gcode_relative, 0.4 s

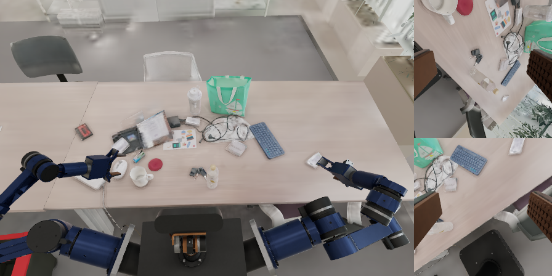R 236 -510 517, 56 -1 -83, -53 -77 -35, 75. L 352 310 400, 48 -42 -77, 71 -33 62, 75. Camera -174 -27 1368, 56 -3 -83, -4 -100 1

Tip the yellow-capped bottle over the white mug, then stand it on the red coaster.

T2 G91 G1 X12.6 Y-72.4 Z-52.0 A-14.2 B10.5 C3.9 S75.4
